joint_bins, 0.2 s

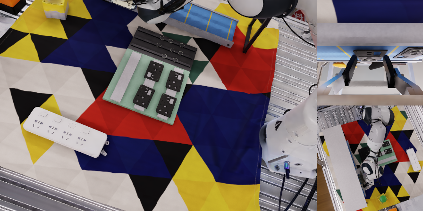R joints -8 51 -19 -93 -60 145 -14, 621 -393 47, 0 -75 -67, 100 0 0, 49. Camera 399 423 743, -1 -49 -87, -94 -30 18

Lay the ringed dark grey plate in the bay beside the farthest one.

128 128 127 128 128 128 128 146
